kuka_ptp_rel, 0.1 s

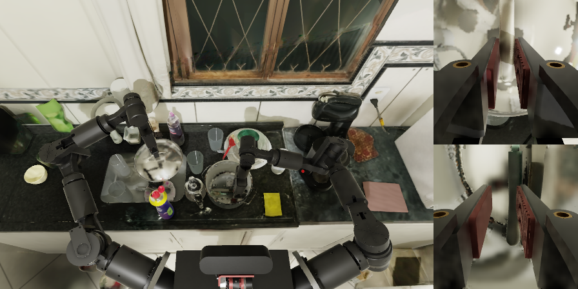R joints -20 73 40 -91 71 101 -3, 334 -45 58, -1 7 -100, 100 -2 -1, 22. L joints -12 37 -20 -90 -106 105 -3, 460 325 250, 0 1 -100, -90 -44 0, 12. Camera -86 34 1227, 52 1 -86, 0 -100 -1

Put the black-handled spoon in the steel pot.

R: PTP_REL {A1 0.46, A2 -0.12, A3 0.33, A4 -0.13, A5 0.51, A6 0.53, A7 0.08}
R: GRIP(27.1)
L: GRIP(0.0)
